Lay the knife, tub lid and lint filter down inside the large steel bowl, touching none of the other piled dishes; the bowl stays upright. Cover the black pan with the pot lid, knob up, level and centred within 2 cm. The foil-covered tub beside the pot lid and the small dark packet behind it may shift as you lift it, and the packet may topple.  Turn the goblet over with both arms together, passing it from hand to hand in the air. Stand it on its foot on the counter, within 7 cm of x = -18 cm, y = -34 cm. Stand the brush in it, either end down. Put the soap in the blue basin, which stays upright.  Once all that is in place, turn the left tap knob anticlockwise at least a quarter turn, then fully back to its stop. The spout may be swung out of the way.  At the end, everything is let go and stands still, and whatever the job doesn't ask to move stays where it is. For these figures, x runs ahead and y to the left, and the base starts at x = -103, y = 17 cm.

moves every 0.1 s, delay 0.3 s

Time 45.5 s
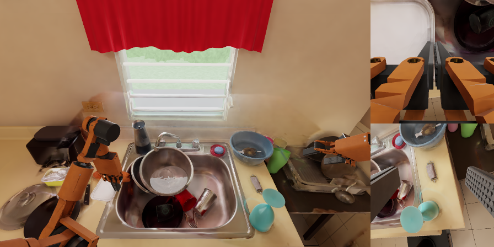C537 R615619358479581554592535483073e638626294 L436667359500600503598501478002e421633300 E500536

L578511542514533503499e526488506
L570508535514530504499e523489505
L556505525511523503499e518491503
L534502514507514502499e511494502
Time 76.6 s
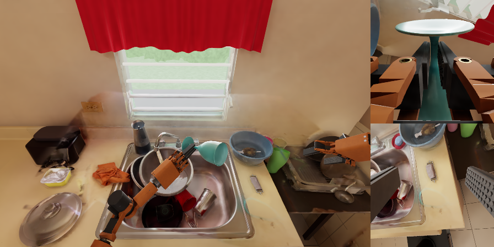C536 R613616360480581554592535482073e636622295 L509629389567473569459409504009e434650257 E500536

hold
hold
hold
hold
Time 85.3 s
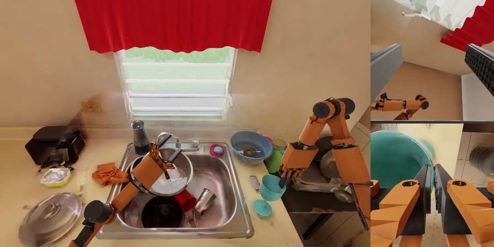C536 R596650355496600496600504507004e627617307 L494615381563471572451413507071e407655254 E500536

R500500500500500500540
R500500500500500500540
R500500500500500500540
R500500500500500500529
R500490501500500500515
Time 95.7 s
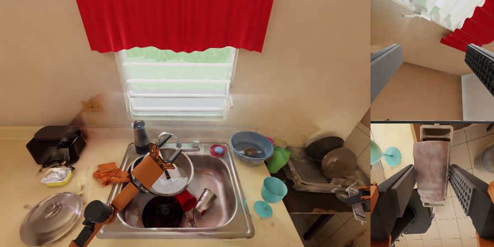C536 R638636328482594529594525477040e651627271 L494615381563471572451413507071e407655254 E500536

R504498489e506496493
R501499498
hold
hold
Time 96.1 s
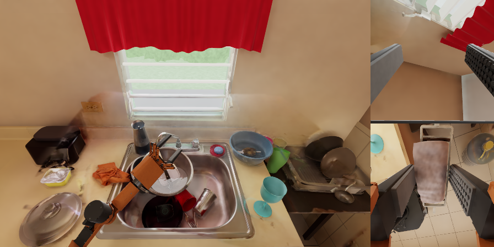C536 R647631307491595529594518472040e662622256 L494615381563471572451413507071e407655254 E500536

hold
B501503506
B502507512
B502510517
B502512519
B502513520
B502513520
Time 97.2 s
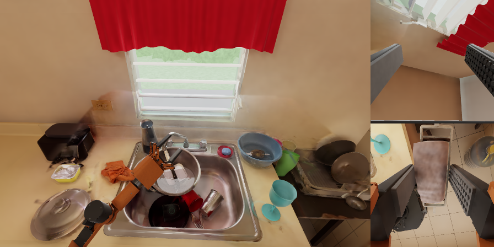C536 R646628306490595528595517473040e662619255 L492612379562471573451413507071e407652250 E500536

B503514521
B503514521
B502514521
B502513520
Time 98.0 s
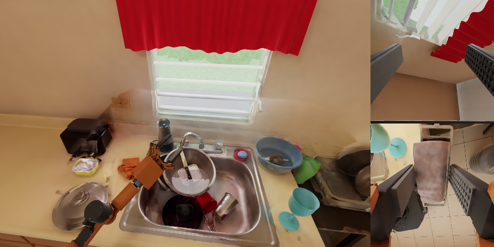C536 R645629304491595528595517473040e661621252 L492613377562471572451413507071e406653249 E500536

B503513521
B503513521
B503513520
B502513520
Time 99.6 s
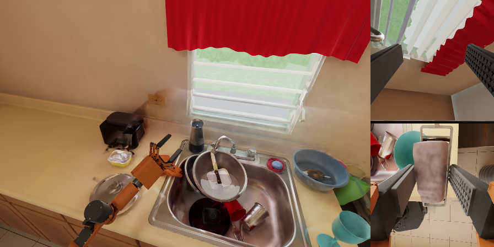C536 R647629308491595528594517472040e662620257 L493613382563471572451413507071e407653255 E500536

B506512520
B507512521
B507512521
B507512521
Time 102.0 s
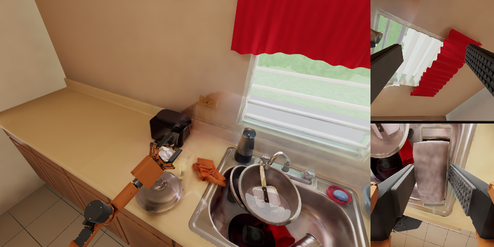C535 R643629307491595528594517472040e658620256 L490613382563471572451413507071e403653254 E500536

B509510521
B509510521
B509511521
B509511521
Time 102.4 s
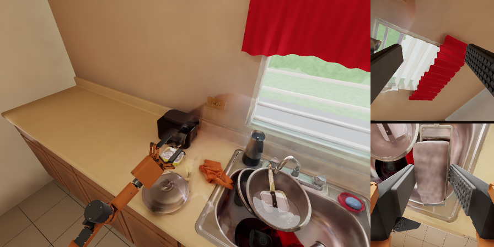C536 R645631307491595528595517472040e660622256 L491615381562471572451413507071e405655253 E500536

B509510521
B509510520
B509510520
B509510520
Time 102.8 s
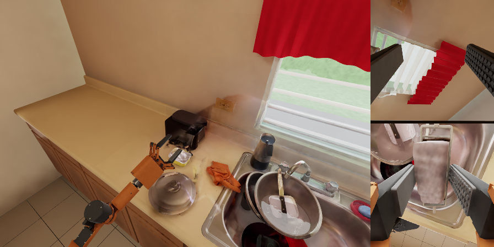C536 R643632302491595528594517471040e658623250 L491616378563471572451413508071e403656251 E500536

B509510521
B509510521
B509510521
B509510521
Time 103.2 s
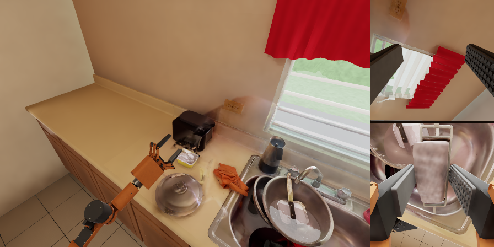C536 R645631306491595528594517472040e660623255 L492615380563471572451413507071e405655253 E500536

B509510521
B509510521
B510510521
B510510520
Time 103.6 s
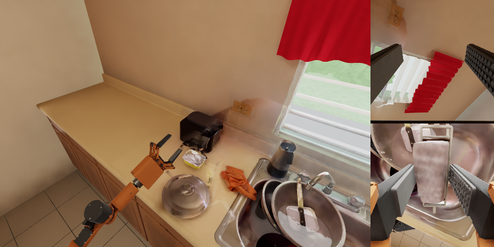C536 R645629305491595528594517471040e660620254 L493613382564471571451413508071e405653255 E500536

B510510520
B507507515
B505505509
hold
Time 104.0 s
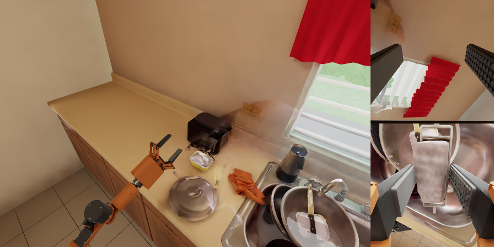C536 R644631303491595528594517471040e658622251 L491615380564471571451413508071e403655253 E500536

hold
hold
hold
hold
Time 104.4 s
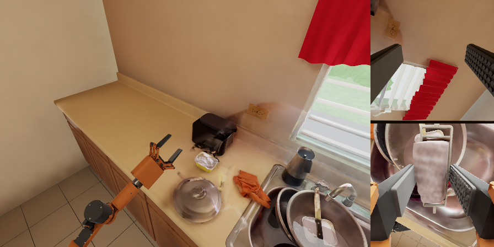C535 R645629309491595528594517472040e659621258 L492613384563471572451413508071e405653257 E500536

R499506505499501501500e498502500
R498521519497501502500e493509499
R498544533495501503500e486517497
R500568538492502502500e480523493
R503589533490502499500e477525491
R507600521488500494500e475525489
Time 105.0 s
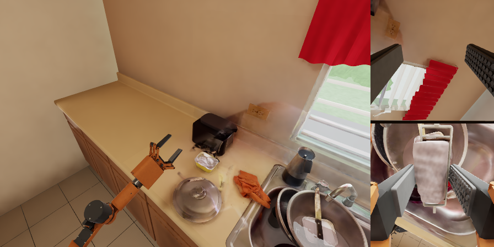C535 R645635315490596526594518470040e658623257 L492613384563471572451413508071e405653257 E500536

R509599507488497491500e477522490
R508583497490495491500e481517490
R505553494493497494500e488510494
R502520497497499497500e496504498
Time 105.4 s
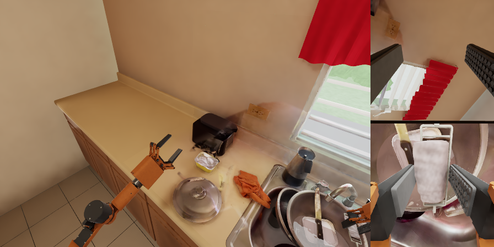C535 R648672327495599512594509467040e649632254 L492613384563471572451413508071e405653257 E500536

R501504499
hold
hold
hold
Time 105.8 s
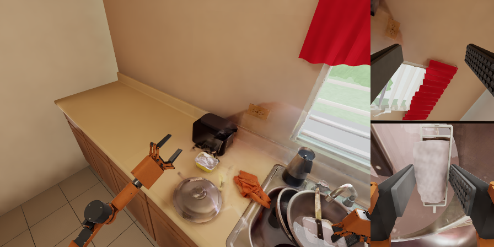C535 R649691325502600503596499471040e644636251 L492613384563471572451413508071e405653257 E500536

R500499501500500500528
R500499500500500500528
R500488499500500500521
R501476499500500500505
R510463494
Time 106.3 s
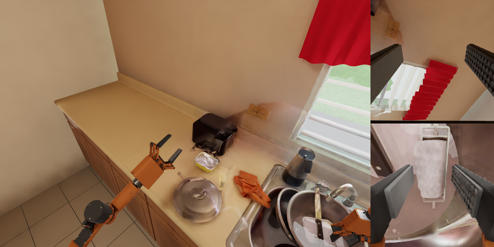C535 R649691325502600503596499471054e644636251 L492613384563471572451413508071e405653257 E500536

R517456487
R521454483
R522454482
R523454482
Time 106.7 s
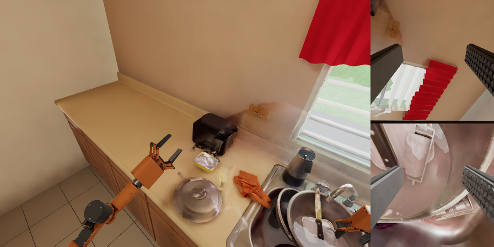C535 R651680322501600503596499471067e648633253 L492613384563471572451413508071e405653257 E500536

R522455483
R513474490
R504492498
hold
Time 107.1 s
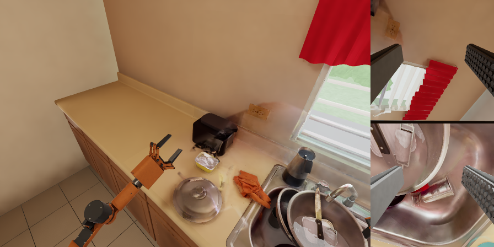C535 R660661315501600502596499471067e656626253 L492613384563471572451413508071e405653257 E500536

hold
hold
hold
R501501502500498501500e502498500
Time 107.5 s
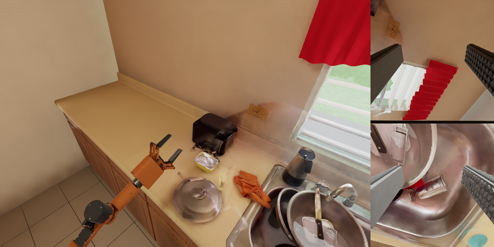C535 R663655314502600503595499470067e660622253 L492613384563471572451413508071e405653257 E500536

R506505507499493501500e506494500
R513509512498487501500e512487500
R521513515498484501500e518481499
R529517514498482502500e521476497
R539520510498483502500e523473495
R549521505498486502500e523470492
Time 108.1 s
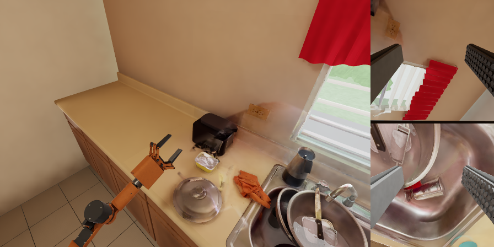C535 R664658316500600502598500481067e661620253 L492613384563471572451413508071e405653257 E500536

R558520498499489501500e522469490
R565516490501492499500e520471487
R567512484501496498500e516473485
R562509481501498498500e513477487
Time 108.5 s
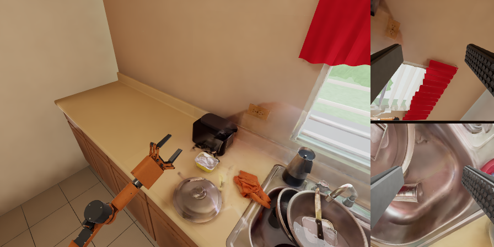C535 R683668321496600498599504510067e672608251 L492613384563471572451413508071e405653257 E500536

R550504482502499498500e509483489
R530501488e505490492
R512501495e502496497
R503500499
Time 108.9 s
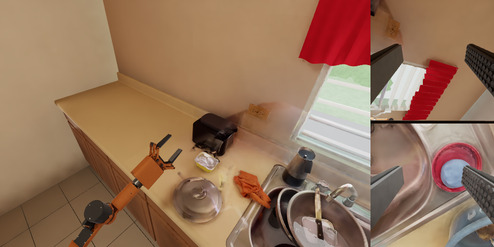C535 R708673315499600499598501518067e678598246 L492613384563471572451413508071e405653257 E500536

hold
hold
hold
R502515502e498505503
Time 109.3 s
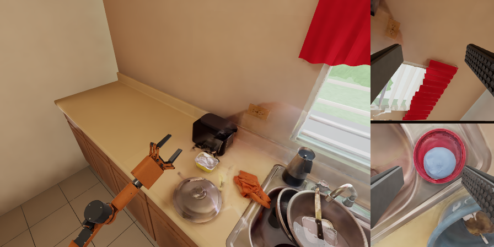C535 R714673312500600500599500517067e679595244 L492613384563471572451413508071e405653257 E500536

R508541503e495512509
R509546502e494513510
R504524501e497508506
R500506500
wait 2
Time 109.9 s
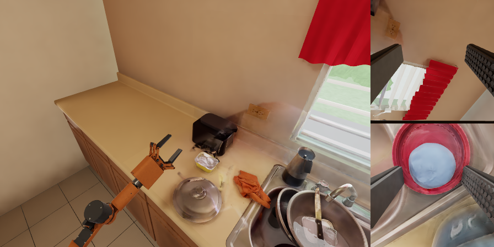C535 R718686312500600499599500517067e678598246 L492613384563471572451413508071e405653257 E500536

hold
R499500500500500499495
R498500500500500499495
R499500500500500500495
R500500500500500500491
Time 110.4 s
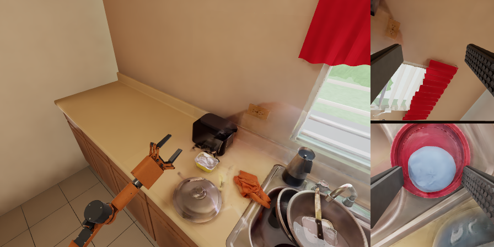C535 R718687312500600500599500517066e678599247 L492613384563471572451413508071e405653257 E500536

R500500500500500500491
R500500500500500500491
R500500500500500500491
R500501500500500499491
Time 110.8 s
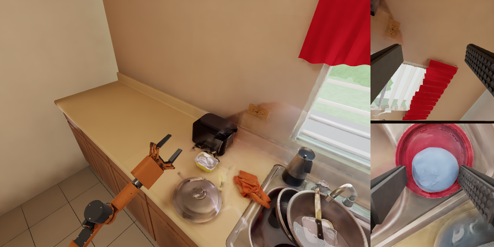C535 R717686313500600501599500517057e678599246 L492613384563471572451413508071e405653257 E500536

R501501500500500499491
R501501500500500500491
R501491500500500500495
R501481500500500499495
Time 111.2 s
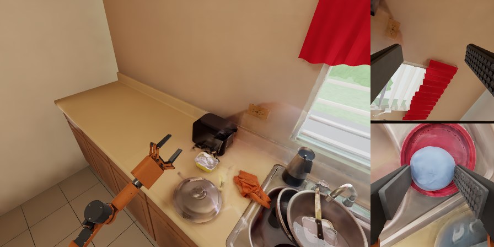C535 R717685313500600501599500517050e678599246 L492613384563471572451413508071e405653257 E500536

R501468500500500499495
R501458499500500500505
R503456494
R504457490
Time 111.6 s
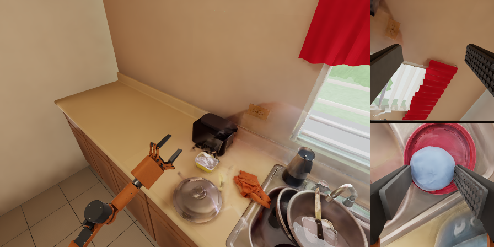C535 R716682312500600499598500518050e678597246 L492613384563471572451413508071e405653257 E500536

R506459485
R507461482
R504478489
R502493497
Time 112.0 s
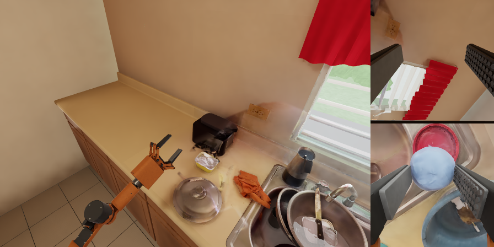C535 R717664309500600499598501518050e681591243 L492613384563471572451413508071e405653257 E500536

hold
hold
hold
hold
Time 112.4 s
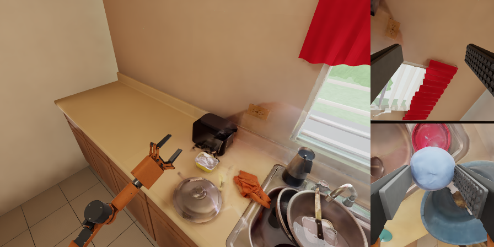C535 R720655306500600500599500517050e682587240 L492613384563471572451413508071e405653257 E500536

R503501493500504500500e501496494
R514503475499514500500e504486480
R526504453498526500500e506473465
R535500435499535500500e505464454
R537495428500538499500e502460450
R533492433500535499500e498464457
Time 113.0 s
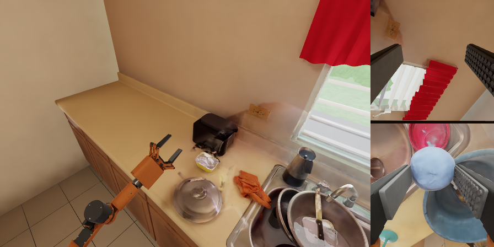C535 R721657302499600500600501508050e683585237 L492613384563471572451413508071e405653257 E500536

R522493454501523499500e497477473
R509496481500509499500e498490488
R502498497
hold
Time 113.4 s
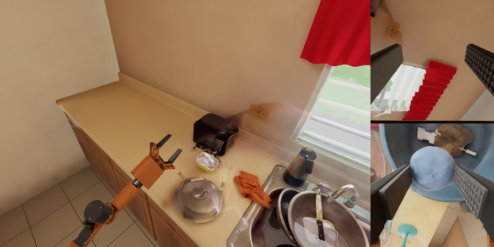C535 R735656275499600499590500457050e684570219 L492613384563471572451413508071e405653257 E500536

hold
hold
R499510502e500502501
R499533503501499501500e501506505
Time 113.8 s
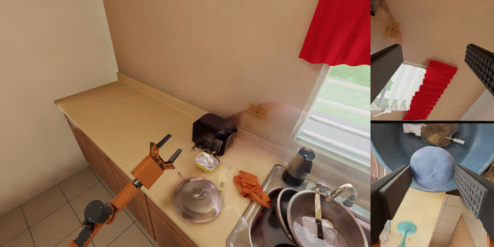C535 R738654269501600499586499450050e684567215 L492613384563471572451413508071e405653257 E500536

R498556502e501512509
R497566499e501515511
R497561495499500500500e501515511
R498542493e500510507
R499517497e500504503
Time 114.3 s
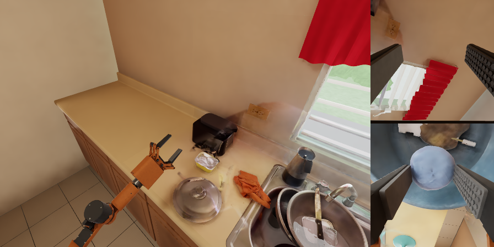C535 R737670271500600501586501450050e684570217 L492613384563471572451413508071e405653257 E500536

R499503499
R500501500
hold
hold
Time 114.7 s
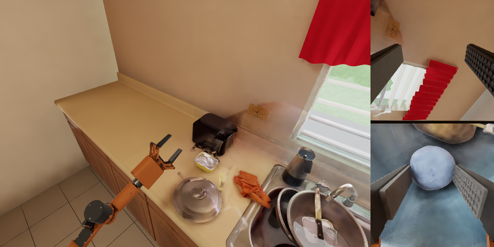C535 R737684268500600500586500450050e684574220 L492613384563471572451413508071e405653257 E500536

R500500500500500500514
R500500500500500500508
R500488501500500500506
R500476502
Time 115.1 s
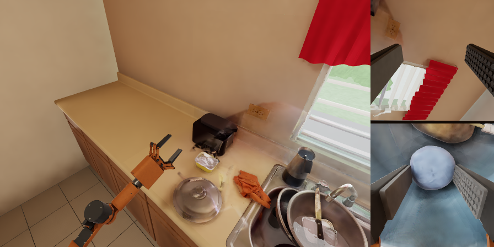C535 R737684268500600500586500450051e684574220 L492613384563471572451413508071e405653257 E500536

R498463507
R496454513
R494451518
R492452519e500491501
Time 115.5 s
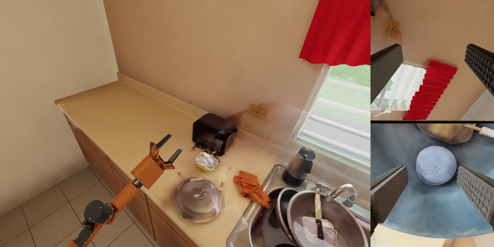C535 R736678269499600499587500450058e684572219 L492613384563471572451413508071e405653257 E500536

R495473512e500493501
R498494501
hold
hold
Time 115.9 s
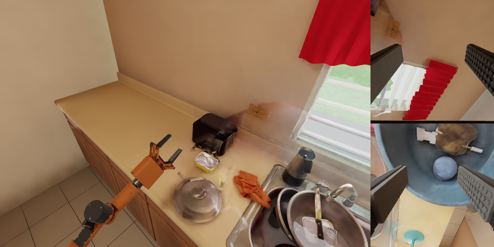C535 R733659277500600501587501450058e684569219 L492613384563471572451413508071e405653257 E500536

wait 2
R500500502500501499500e500500500
R501500506500503499500e500503503
R502499512500506498500e501507508
R502499518500509497500e501511511
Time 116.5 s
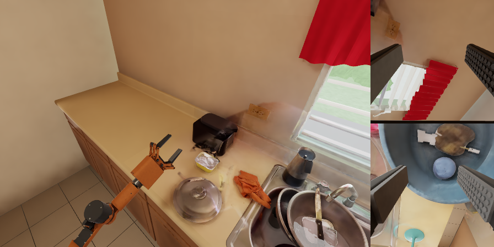C535 R733658277500600500586500450058e684568219 L492613384563471572451413508071e405653257 E500536

R502499522500511496500e500514514
R502498525501514496500e500517517
R503497527502517496500e499519519
R504496528503520496500e498520521
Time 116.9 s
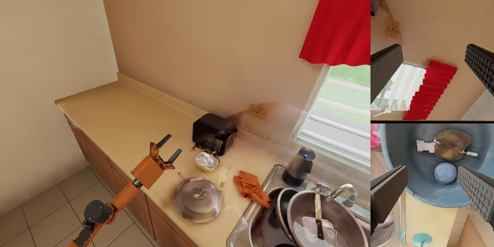C535 R735657282504600499580496440058e684571222 L492613384563471572451413508071e405653257 E500536

R503496527503523496500e496521522
R503496524504525496500e494523522
R503499518504527497500e491526521
R503503509504533498500e490527520
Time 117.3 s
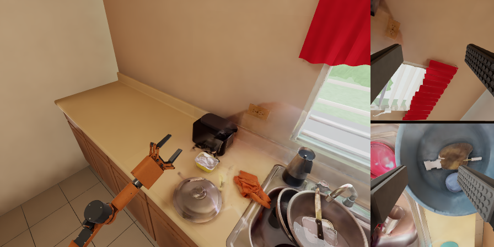C535 R736656291510600500563494423058e684578228 L492613384563471572451413508071e405653257 E500536

R502504504504533499500e491525518
R501505499503533500500e491523517
R499508495503532502500e490521516
R497510491503531502500e490520513
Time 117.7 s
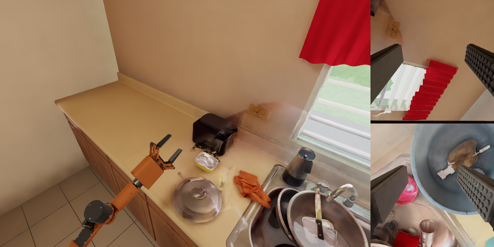C535 R738654299516599501519498402058e681589238 L492613384563471572451413508071e405653257 E500536

R496512487501530503500e490518511
R495512485500527503500e491515510
R494511486500524503500e492513507
R494511487500520503500e493511505
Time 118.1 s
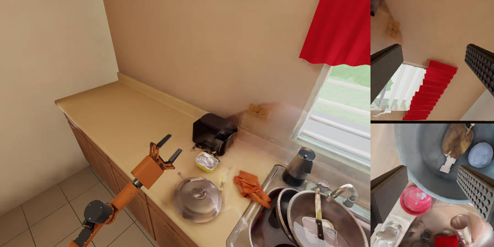C535 R738657296514599498470502405058e677597244 L492613384563471572451413508071e405653257 E500536

R495509489500514502500e495508503
R497505494500508501500e497505501
R499502498e499501501
hold
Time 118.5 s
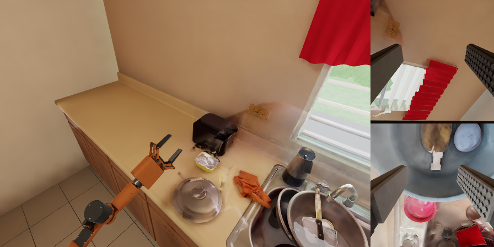C535 R736661291508600495441501420058e674602247 L492613384563471572451413508071e405653257 E500536

hold
hold
hold
R501515500501500502500e499503500
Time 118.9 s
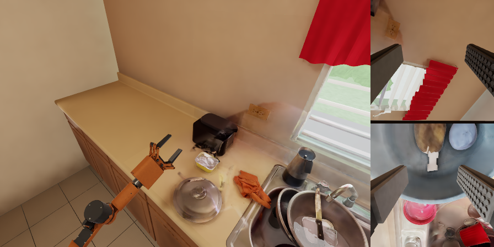C535 R735662290508600494437500423058e673604247 L492613384563471572451413508071e405653257 E500536

R503547500503501504500e495509501
R501571498505502506500e492514500
R497561496504503505500e493512500
R497527498e496506500
R499506500
hold
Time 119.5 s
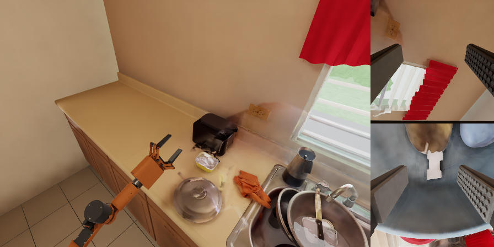C535 R736682289501600499435500424058e671607247 L492613384563471572451413508071e405653257 E500536

hold
hold
R501500501500499500460
R502500502500499500460
R502500502500500500460
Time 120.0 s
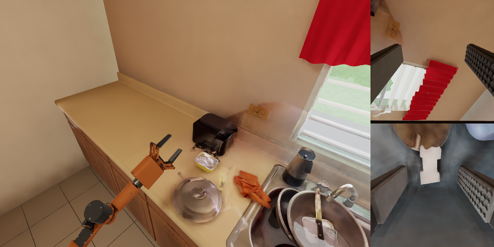C535 R734687289500600500434500425058e670608247 L492613384563471572451413508071e405653257 E500536

R501500501500500500473
R500500500500500500480
R500500500500500500480
R500488500500500500480
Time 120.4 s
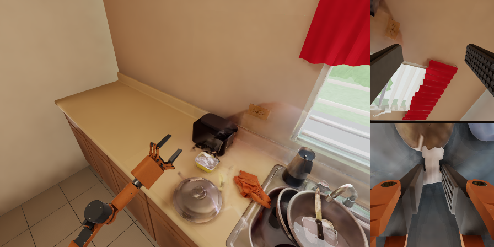C535 R735687290500600500434500425022e670608248 L492613384563471572451413508071e405653257 E500536

R500476500
R501462500
R500453500
R498449497
